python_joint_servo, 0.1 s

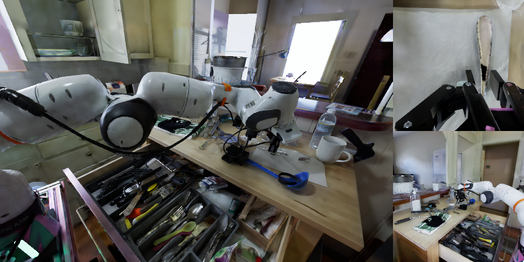R joints -21 72 -6 -34 25 127 42, 852 -308 24, 47 8 -88, 85 23 47, 27. Camera 177 -527 415, 60 66 -45, 75 -66 3
arm.servo_j([-0.372, 1.250, -0.096, -0.587, 0.431, 2.222, 0.732])
arm.gripper.move(0.027)

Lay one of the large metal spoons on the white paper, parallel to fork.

arm.servo_j([-0.366, 1.242, -0.103, -0.600, 0.436, 2.226, 0.732])
arm.gripper.move(0.026)
